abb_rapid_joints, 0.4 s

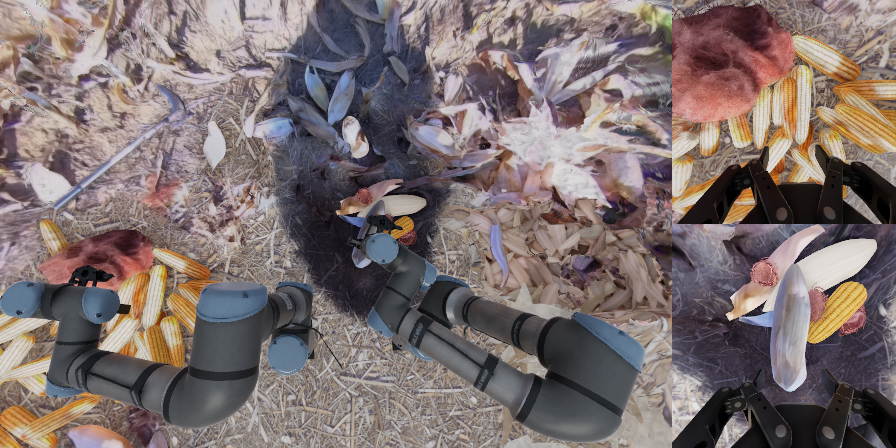R joints -37 -69 -142 -58 84 75, 304 -73 92, 10 -4 -99, -38 -92 0, 87. L joints -9 -100 -102 -68 100 91, 171 726 161, -16 3 -99, -17 -99 0, 73. Camera 214 93 1144, 17 -6 -98, -8 -100 4
T_ROB_R: MoveAbsJ [-37.2,-68.7,-141.6,-57.9,84.3,75.3], vmax, fine, tool0;
T_ROB_R: g_MoveTo 87.3;
T_ROB_L: MoveAbsJ [-9.2,-99.9,-102.3,-67.7,99.6,90.7], vmax, fine, tool0;
T_ROB_L: g_MoveTo 73.4;

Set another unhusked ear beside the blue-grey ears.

T_ROB_R: MoveAbsJ [-37.5,-73.4,-144.3,-50.8,84.1,74.2], vmax, fine, tool0;
T_ROB_R: g_MoveTo 87.6;
T_ROB_L: g_MoveTo 74.0;
